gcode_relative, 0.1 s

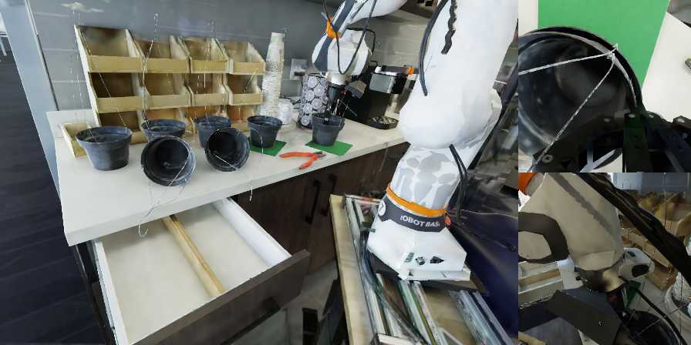R 152 -554 118, 5 -15 -99, 25 96 -13, 2. Camera 282 511 396, 11 -88 -47, -98 -17 9

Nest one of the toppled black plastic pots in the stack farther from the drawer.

G91 G1 X1.0 Y0.2 Z2.6 A-0.4 B0.9 C0.2 S0.0
